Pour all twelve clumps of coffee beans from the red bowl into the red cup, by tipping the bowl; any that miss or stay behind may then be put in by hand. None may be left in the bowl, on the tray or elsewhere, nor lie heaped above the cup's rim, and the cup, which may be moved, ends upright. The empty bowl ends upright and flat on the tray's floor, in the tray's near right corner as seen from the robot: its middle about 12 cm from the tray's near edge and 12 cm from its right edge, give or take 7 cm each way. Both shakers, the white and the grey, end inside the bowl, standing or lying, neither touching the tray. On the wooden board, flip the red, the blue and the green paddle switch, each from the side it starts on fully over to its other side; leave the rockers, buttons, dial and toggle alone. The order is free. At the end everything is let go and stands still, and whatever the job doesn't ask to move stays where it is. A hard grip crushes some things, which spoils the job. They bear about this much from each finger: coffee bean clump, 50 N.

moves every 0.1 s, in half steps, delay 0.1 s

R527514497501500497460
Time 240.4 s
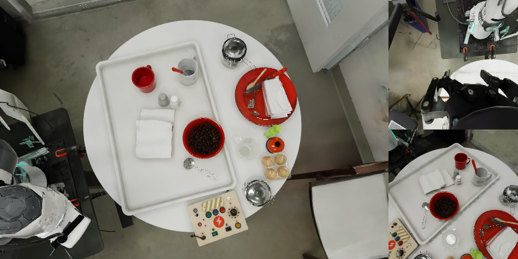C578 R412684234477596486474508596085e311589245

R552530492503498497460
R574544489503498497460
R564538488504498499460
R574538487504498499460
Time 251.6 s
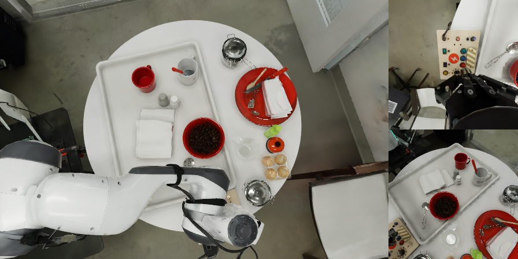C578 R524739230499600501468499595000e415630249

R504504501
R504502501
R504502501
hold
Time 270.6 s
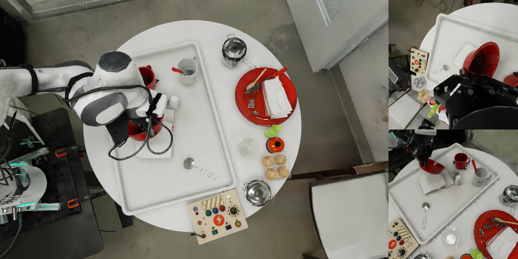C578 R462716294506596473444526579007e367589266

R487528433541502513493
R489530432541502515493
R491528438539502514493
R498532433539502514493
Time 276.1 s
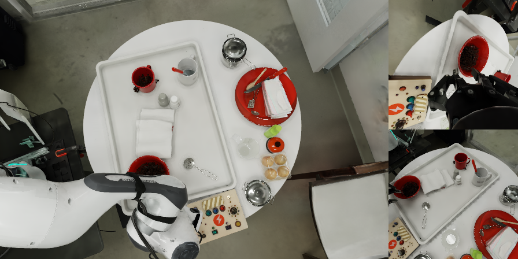C578 R471737250474589538452454575042e396605250

R502486584488534502500
R505494585488538502500
R505496575492534501500
R506496583491536499500
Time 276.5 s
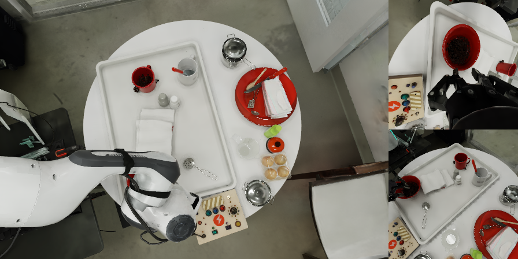C578 R471734262478591534465460585042e392601255

R508496588489538500500
R507496580491536499500
R508496588491536499500
R509496592491540499500
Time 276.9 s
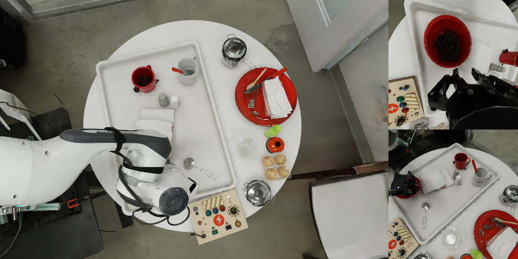C578 R472734272483594530478466591042e389599259

R509496580492536501500
R509496586492538501500
R510498590489538500500
R508500578491534499500
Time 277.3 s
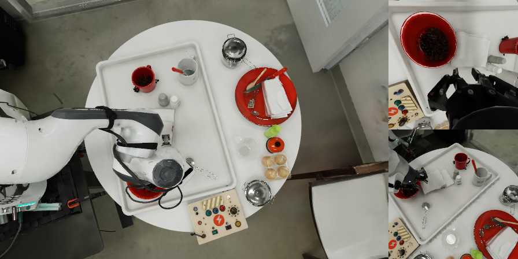C578 R474733285489596526496473596042e386598265

R506500583489534500500
R507500585488536502500
R508500571488534502500
R510502577486534503500
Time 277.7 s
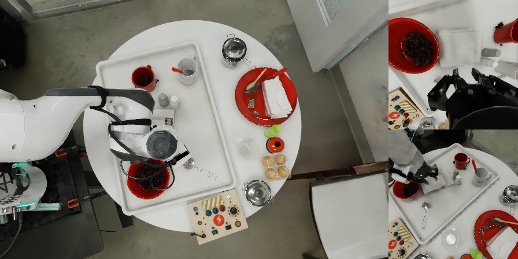C578 R474733298494597522512478597042e385598270

R515502579485536501500
R518504570485532501500
R525506576485534501500
R529512581484536502500
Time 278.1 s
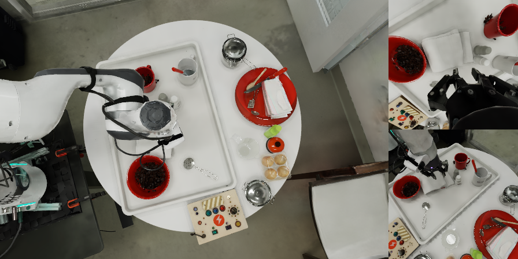C578 R474731310497599517528485595042e383599275

R532516572486534503500
R532522578484534502500
R530524574484534503500
R529524570484532503500
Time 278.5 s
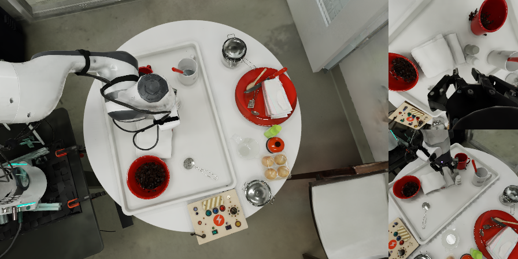C578 R475731321500599511544490589042e382600281

R526522550489522504500
R525528540489518504500
R521530531489516506500
R521532529489516506500
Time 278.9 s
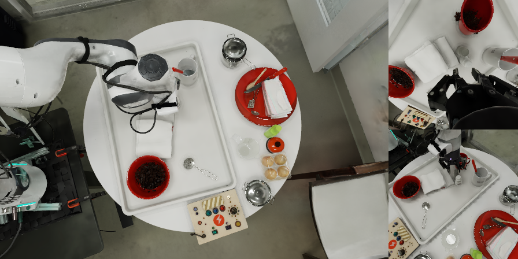C578 R476732330502600507554493584042e382604287

R518530528489514506500
R518530526491510505500
R516528522491510505500
R516526520491508505500
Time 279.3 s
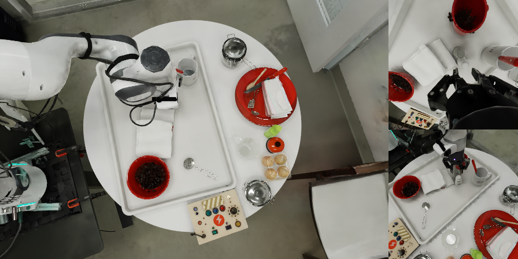C578 R477734334502600504559495580042e383606290

R513526519491508505500
R514524521491508505500
R512522515494506506500
R512520509494504506500
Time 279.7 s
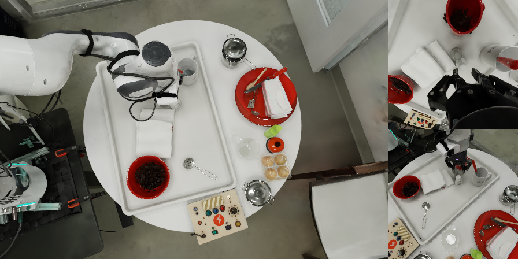C578 R477735336502600503562497578042e384608292

R512518504496502506500
R511518502496502506500
R510516503496502506500
R508516504496502506500
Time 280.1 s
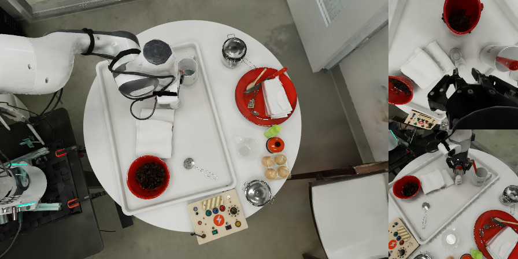C578 R478736337502600502563497578042e384609293

R510514503
R510510503
R507506502
hold
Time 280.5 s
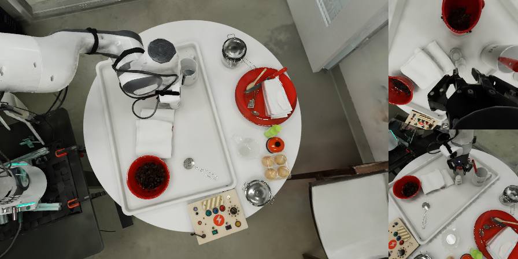C578 R479738337500600500563500577042e386611294

hold
R497496499
R497496499
R496496499
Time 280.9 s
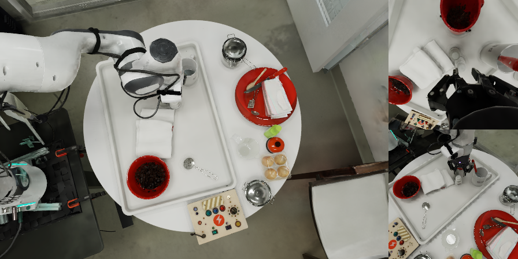C578 R479738337500600500563500577042e386612295

R496496501
R494496502
R494496502
R494496502
R494496502
R494518500502500499516
R495534498500500500516
R496548495500500500513
R500554494
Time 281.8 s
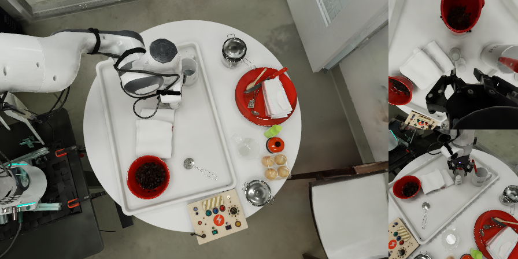C578 R479739337499600500563501577056e387612295

R504554494
R506550498
R506542500
R507536502
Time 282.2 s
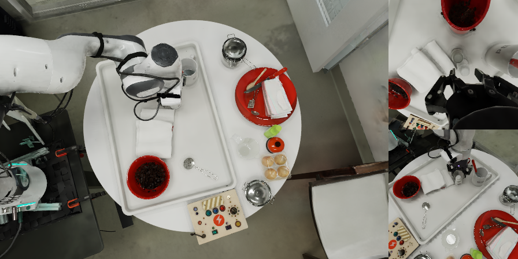C578 R478744336498600498563502577059e388614296

R507534502
R507534502
R510534503
R510528503
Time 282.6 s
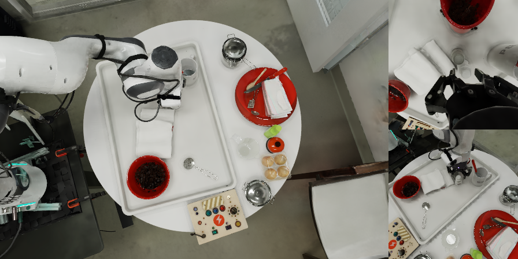C578 R478747336498600498563502577059e389616296

R510522503
R510518503
R510516505
R510516505
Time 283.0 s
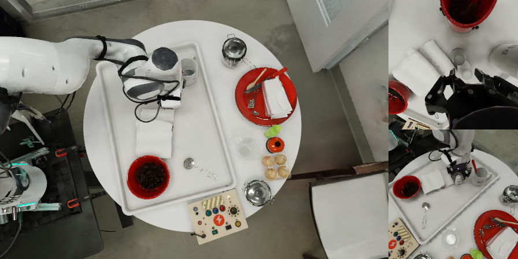C578 R478749336498600498564502577059e389616297

R510516505
R508514504
R504510501
R503506501
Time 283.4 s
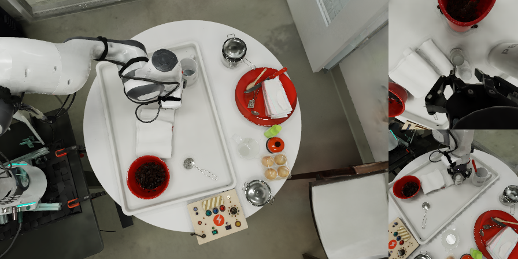C578 R478750336500600499564501577059e390617297

hold
hold
R501496502
hold
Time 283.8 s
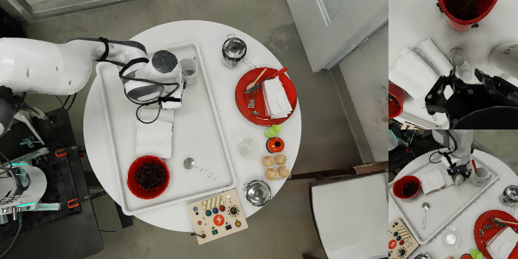C578 R479751336500600500563500577059e390618297

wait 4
R499498498500500500460
R499498498500500500460
R499498498500500500460
R499498498500500500460
